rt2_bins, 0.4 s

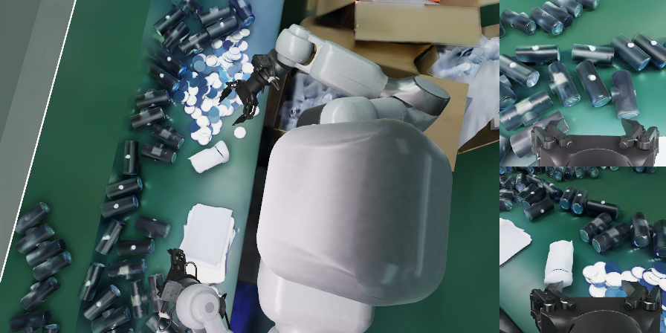R 253 -328 135, 54 49 -69, 62 -78 -7, 89. L 357 160 127, 55 -11 -82, -17 -99 2, 89. Camera 126 -11 1183, 3 -15 -99, -99 -17 0

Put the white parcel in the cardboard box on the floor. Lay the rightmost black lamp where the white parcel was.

0 117 156 117 126 138 144 0 143 87 115 135 148 133 0
